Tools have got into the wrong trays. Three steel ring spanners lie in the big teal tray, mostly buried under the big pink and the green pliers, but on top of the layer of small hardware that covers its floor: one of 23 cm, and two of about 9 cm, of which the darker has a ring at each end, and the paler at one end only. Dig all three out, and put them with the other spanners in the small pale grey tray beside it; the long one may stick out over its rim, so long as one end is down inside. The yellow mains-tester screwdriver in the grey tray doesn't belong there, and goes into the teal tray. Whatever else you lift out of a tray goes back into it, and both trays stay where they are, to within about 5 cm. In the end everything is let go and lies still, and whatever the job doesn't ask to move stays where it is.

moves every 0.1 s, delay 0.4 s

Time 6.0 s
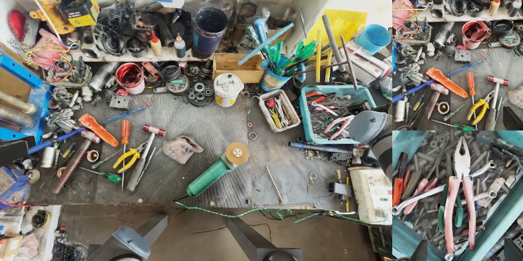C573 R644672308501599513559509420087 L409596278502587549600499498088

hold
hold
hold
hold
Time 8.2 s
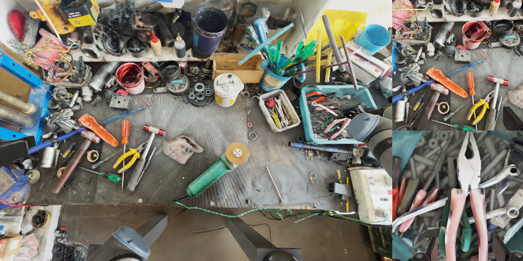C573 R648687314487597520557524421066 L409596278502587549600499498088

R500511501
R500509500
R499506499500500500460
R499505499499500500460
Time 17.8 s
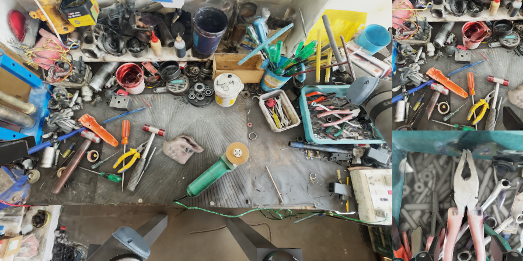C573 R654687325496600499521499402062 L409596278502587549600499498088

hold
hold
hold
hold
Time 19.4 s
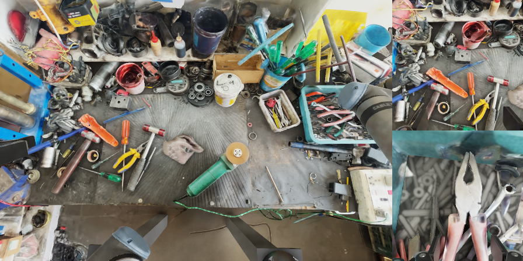C573 R655691326503600501522500403062 L409596278502587549600499498088

R499505499500500500460
R499504499
R499504499499500500460
R499504499499500500460
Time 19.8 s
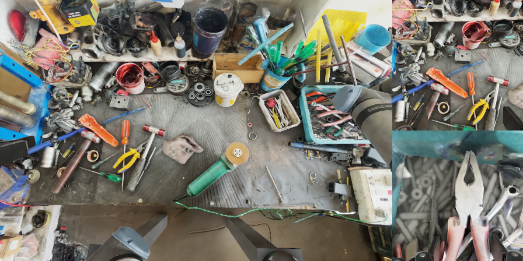C573 R655693326505600501522500402062 L409596278502587549600499498088

R499504499499500500460
R499503499
R499503499
R499503499
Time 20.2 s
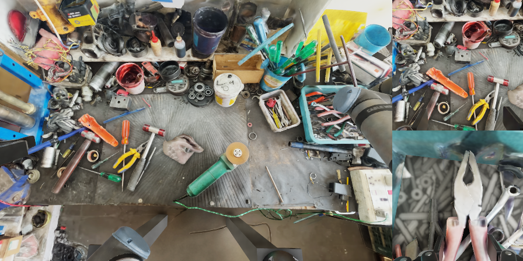C573 R655694326505600502522501402053 L409596278502587549600499498088

R499503499
R498497499
R497492500
R496489500
R495484503501502502490
R494480507503504504490
R494481508504505505490
R495485506503504504490
R498490504502503503490
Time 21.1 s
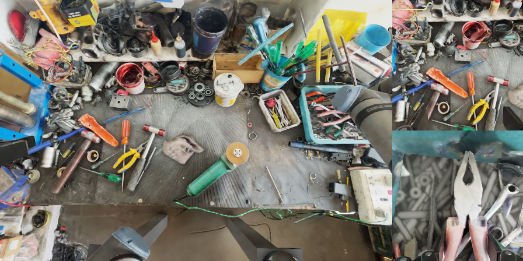C573 R655693326505600501522499402053 L409596278502587549600499498088

R499493502
R500496501
R500497501
R500497501
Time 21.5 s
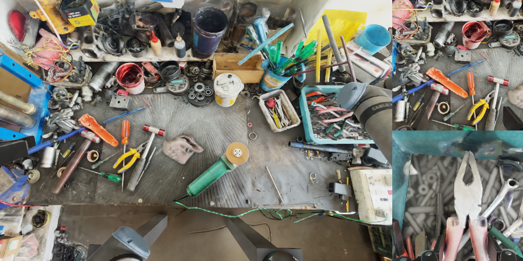C573 R653689327502600503519502402053 L409596278502587549600499498088

R500498501
hold
hold
hold
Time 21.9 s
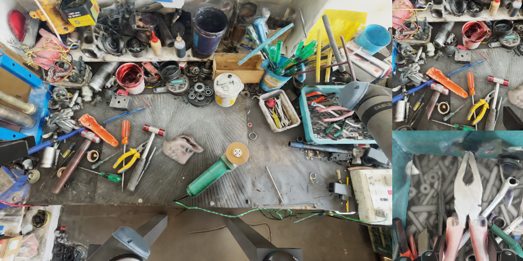C573 R653688328501600503518503402053 L409596278502587549600499498088

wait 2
R500502504501503500490
R500506517505512503490
R500512532509522507490
R500517546512532511490
R500519551513535513490
R500517545511531512490
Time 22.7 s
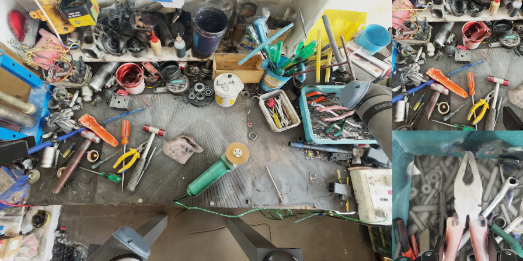C573 R653688328501600504517504401053 L409596278502587549600499498088

R500513532508522509490
R500509520505514506490
R500506510502507503490
R500504505501504502490
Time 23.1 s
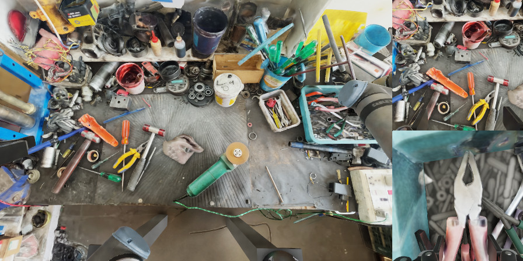C573 R653690338496599513494513401053 L409596278502587549600499498088

R500503502
R500502501
R500502500
hold
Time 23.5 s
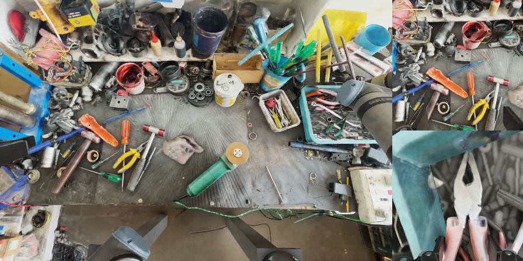C573 R653692344492598519479517404053 L409596278502587549600499498088

hold
hold
hold
hold
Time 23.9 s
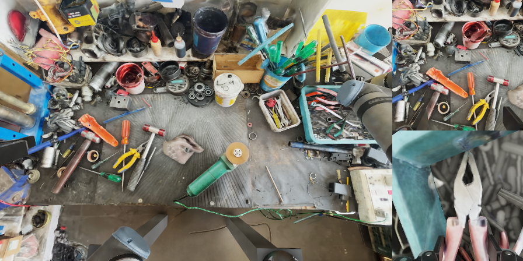C573 R653693344492598520477517404053 L409596278502587549600499498088

R500501500500499499514
R500502500500499499509
R500502500500499499509
R500502500500500500509
R499495500500500500509
R499489498
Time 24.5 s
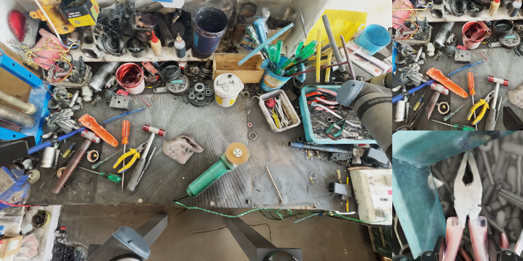C573 R653693344492598520477517404053 L409596278502587549600499498088

R500484497
R500481497
R501478496500500500468
R502477495500500500468
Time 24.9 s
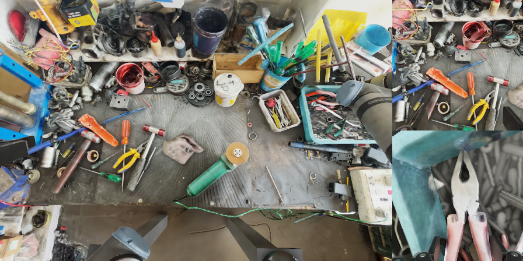C573 R653693344492598520478517404062 L409596278502587549600499498088

R503476493500500500468
R502481494
R502486496500500500476
R501491497500500500491
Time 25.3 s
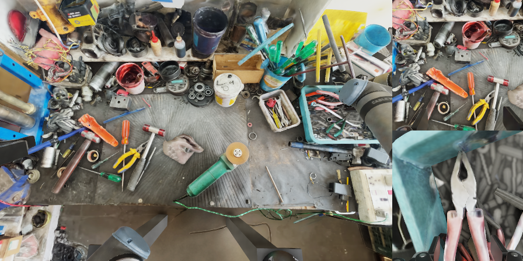C573 R653690343492598519478517404062 L409596278502587549600499498088

R501494499
R500496499
R500497500
R500497500
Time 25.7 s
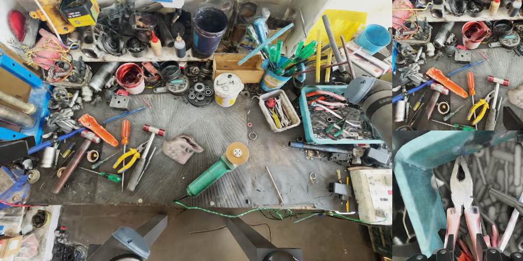C573 R654686342492598519478517404029 L409596278502587549600499498088

hold
hold
hold
hold
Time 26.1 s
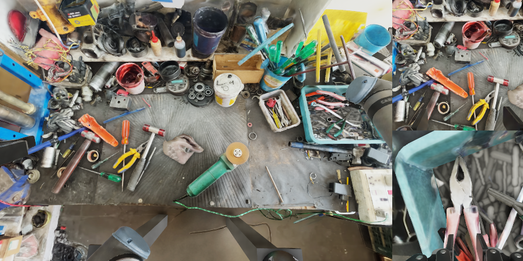C573 R654685341492598519478517404030 L409596278502587549600499498088

hold
hold
R500501499500499500500
R501501497499495499500
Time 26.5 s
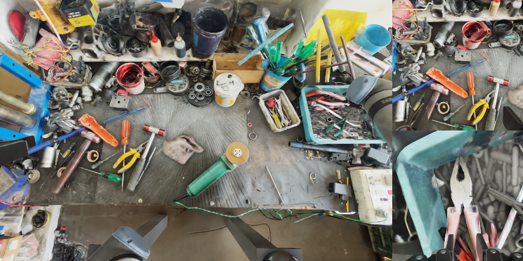C573 R654684341492598519478517404030 L409596278502587549600499498088

R503502494499489497500
R504503490498483495500
R506503486497476494500
R507503482496470492500
R508504478495464492500
R509504476494460491500
R509503474494457492500
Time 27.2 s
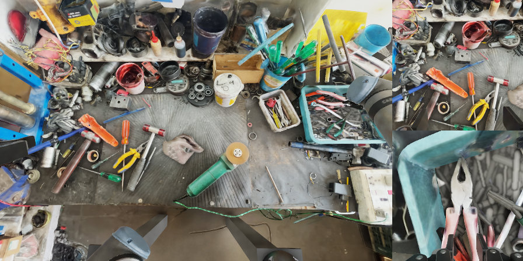C573 R654684340492598518486517402030 L409596278502587549600499498088

R509503474493456492500
R509503474493456493500
R509502475493457494500
R508502476493460495500
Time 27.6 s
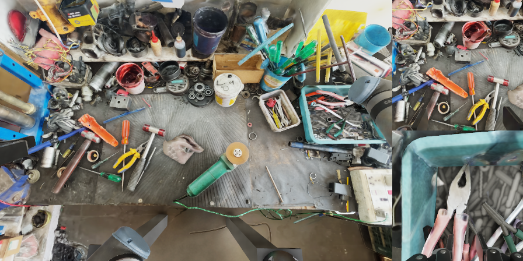C573 R656685336495599513514513402030 L409596278502587549600499498088

R507501478494465496500
R506501482495471497500
R504501486496479498500
R503501491497486499500
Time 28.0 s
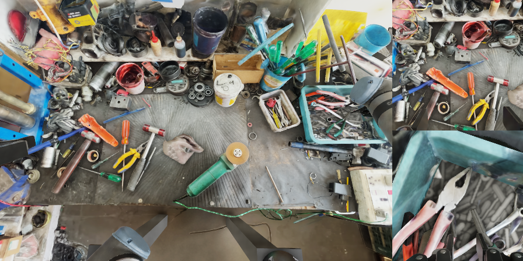C573 R658685330498600506549506413030 L409596278502587549600499498088

R502501494498492499500
R501501496499496499500
R500500498
hold
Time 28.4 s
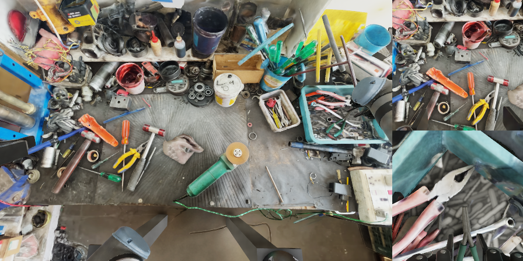C573 R660686326499600501570501428030 L409596278502587549600499498088

hold
hold
hold
hold
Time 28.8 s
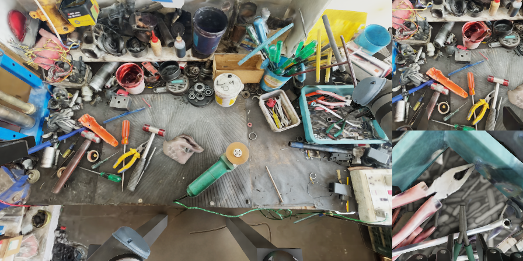C573 R660686325500600500573500432030 L409596278502587549600499498088

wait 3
R501506501500500500494
R501512501501500500494
R501518502501499499494
R500523501
R500524501501499499500
R500523501
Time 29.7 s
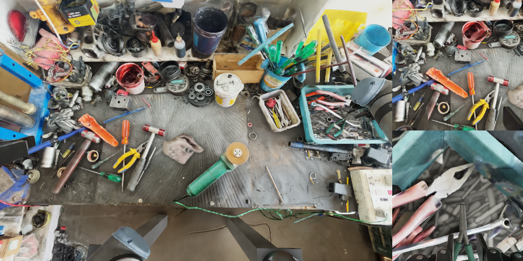C573 R660686325500600500573500432030 L409596278502587549600499498088

R500520501501499499500
R500517500
R500515500
R500512499
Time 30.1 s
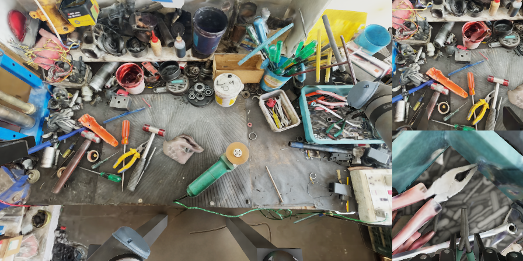C573 R660690325501600501574500432024 L409596278502587549600499498088

R500510499
R500508499500500500476
R500506499500500500476
R500505499500500500476
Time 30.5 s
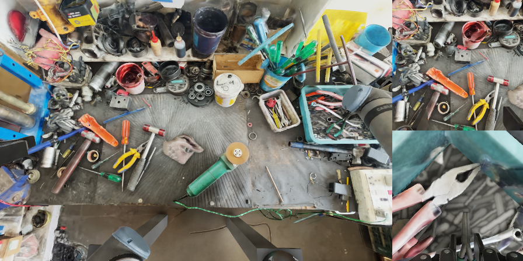C573 R660693326502600502574500433024 L409596278502587549600499498088

R500504499
R500503499500500500484
R500503499500500500488
R500503499499500500488
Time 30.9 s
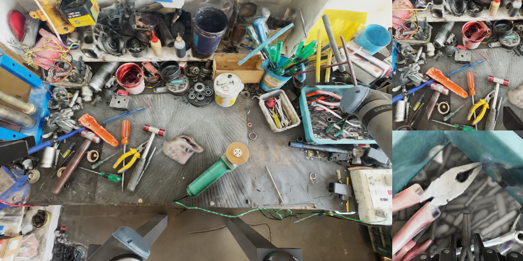C573 R660695326502600503574500433020 L409596278502587549600499498088

R500502499499500500488
R500502499
R500502499
R500502499
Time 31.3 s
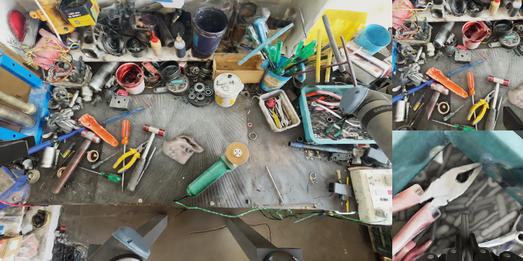C573 R660695326502600503574501433012 L409596278502587549600499498088

R500502499
R500496499
R500490499
R500488499
R498483497498503502490
R497479496497506503490
R496480495496507504490
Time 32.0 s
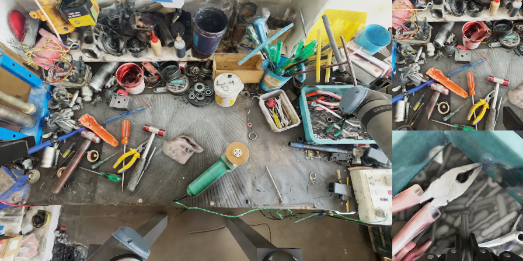C573 R660696326502600503574500433012 L409596278502587549600499498088

R497484496497506503490
R499488497498504502490
R500492498
R501494499
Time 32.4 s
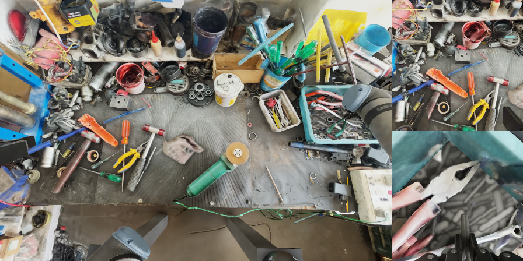C573 R659693325501600501573500431012 L409596278502587549600499498088

R501496500
R501496500
R501497500
R501497500
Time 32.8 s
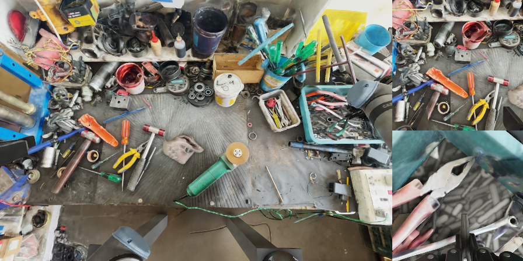C573 R659691324499600498570500429012 L409596278502587549600499498088

hold
hold
hold
hold
